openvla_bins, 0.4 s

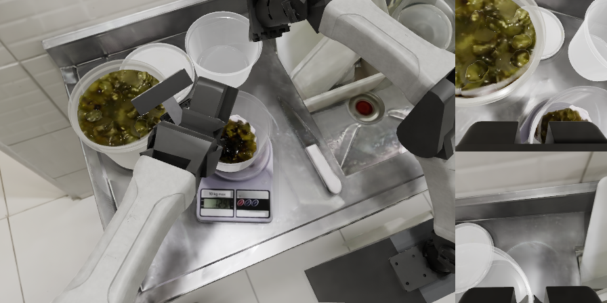R 54 -244 775, -35 -23 91, 92 -27 29, 4. L -55 -8 673, -22 -22 95, 84 -54 6, 3. Camera 764, 0 -38 -92

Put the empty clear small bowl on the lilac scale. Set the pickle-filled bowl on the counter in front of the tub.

128 128 127 128 128 128 0 128 128 128 128 128 128 0
